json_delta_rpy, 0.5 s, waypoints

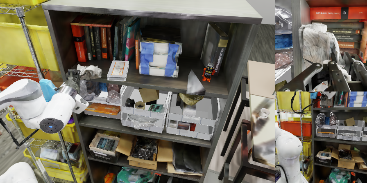R 405 122 473, 70 71 -5, 6 1 100, 20. Camera 67 -619 959, 55 57 -61, 71 -70 0

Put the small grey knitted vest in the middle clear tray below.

{"arm": {"position": {"x": -21.6, "y": -61.7, "z": 7.3}, "rotation": {"roll": 9.5, "pitch": 5.4, "yaw": -2.9}, "grip": 0.00}}
